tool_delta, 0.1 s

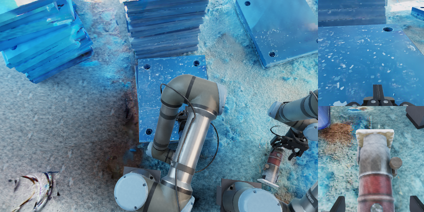R 554 1226 100, -28 74 -61, -91 0 41, 87. L 76 1177 351, 6 47 88, 100 0 -7, 0. Camera 1317, -6 95 30, 100 6 0

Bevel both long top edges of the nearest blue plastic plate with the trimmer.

R501500548500500500500 L500500500500500500501
